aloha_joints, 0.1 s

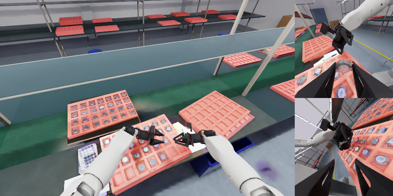R joints -23 -22 25 50 -26 -26 88, 578 -126 210, -7 99 -10, 67 -3 -74, 55. L joints 26 16 -37 -57 12 -20 69, 587 -45 214, -6 -97 -24, -99 10 -13, 43. Torso joints -55. Base. Camera 157 60 948, 74 -1 -68, -1 -100 1
[0.458, 0.271, -0.643, -0.991, 0.211, -0.353, 1.197, 0.48, -0.406, -0.384, 0.429, 0.872, -0.454, -0.445, 1.539, 0.61, -0.055, 0.000, 0.000, 0.000]

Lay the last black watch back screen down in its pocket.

[0.459, 0.298, -0.704, -1.092, 0.081, -0.185, 1.112, 0.36, -0.498, -0.471, 0.570, 0.849, -0.409, -0.325, 1.566, 0.61, -0.055, 0.000, 0.000, 0.000]
